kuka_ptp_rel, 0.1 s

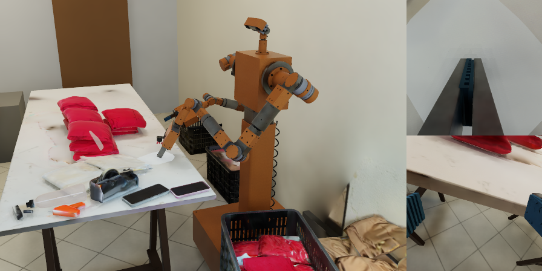R joints 70 -68 -81 -128 15 41 -6, 379 -397 11, 92 -1 -38, 10 -96 27, 88. L joints -126 -95 150 -99 -9 100 -45, 551 62 18, 46 -16 -87, -34 -94 -1, 0. Camera 950 1736 739, -32 -88 -34, -94 35 0

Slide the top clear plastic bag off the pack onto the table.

L: PTP_REL {A1 0.63, A2 -0.23, A3 0.69, A4 -1.24, A5 0.48, A6 1.01, A7 -0.65}
